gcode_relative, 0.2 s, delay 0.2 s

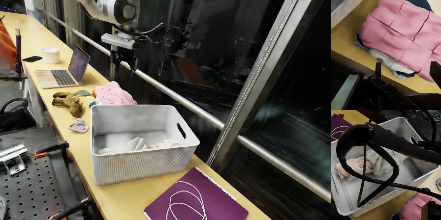R 647 304 258, 3 0 -100, -60 80 -2, 72. Camera 292 -411 548, 60 63 -49, 78 -58 21

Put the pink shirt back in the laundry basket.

G91 G1 X0.1 Y-0.1 Z-0.3 A-0.2 B0.2 C0.0 S72.4
